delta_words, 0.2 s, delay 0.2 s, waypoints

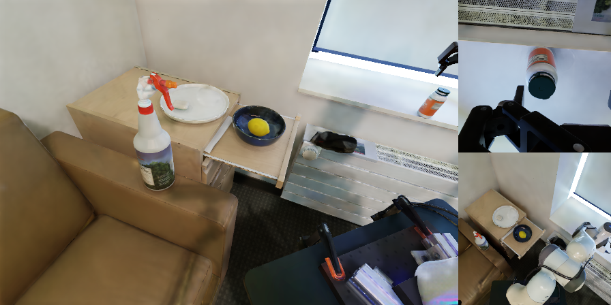R 752 283 688, 7 98 19, -95 0 32, 90. Camera 484, 5 70 71, 100 -7 0

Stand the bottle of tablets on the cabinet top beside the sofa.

R right 24 down 4 away 6 cw 3 open 1
